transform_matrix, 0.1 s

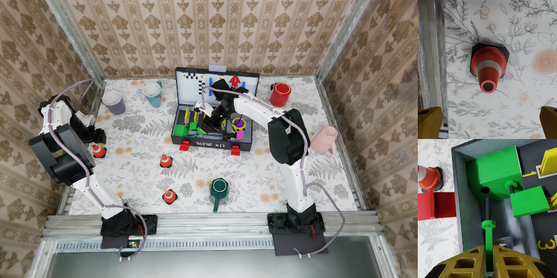R 365 34 94, -7 63 -77, 93 -25 -29, 5. L 295 481 94, -1 0 -100, 14 -99 0, 77. Camera -159 8 901, 51 0 -86, -1 -100 -1
right matrix: 0.370 0.926 -0.072 0.365 0.738 -0.246 0.628 0.034 0.565 -0.285 -0.775 0.094; gripper: 0.005
left matrix: 0.990 0.143 -0.005 0.295 0.143 -0.990 0.000 0.481 -0.005 -0.001 -1.000 0.094; gripper: 0.077

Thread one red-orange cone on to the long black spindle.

right matrix: 0.369 0.926 -0.081 0.364 0.741 -0.240 0.627 0.039 0.561 -0.292 -0.775 0.091; gripper: 0.000
left matrix: 0.999 0.054 -0.006 0.299 0.054 -0.999 0.000 0.482 -0.006 0.000 -1.000 0.071
